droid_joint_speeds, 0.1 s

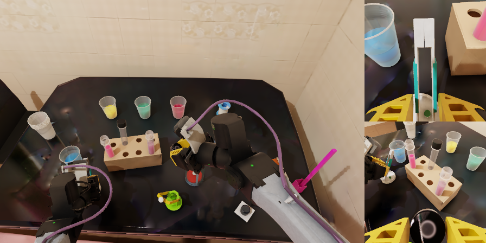R joints 30 71 60 -22 -28 -16, 283 4 257, 41 78 -48, 88 -47 0, 30. L joints 11 46 9 4 0 0, 265 304 74, 82 17 -55, 20 -98 0, 19. Camera -61 -31 788, 64 4 -77, 7 -100 0

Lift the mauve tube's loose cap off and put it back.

[0.00, 0.00, 0.00, 0.00, 0.00, 0.00, 1.00, 0.00, 0.07, 0.04, 0.03, 0.00, 0.01, 0.79]
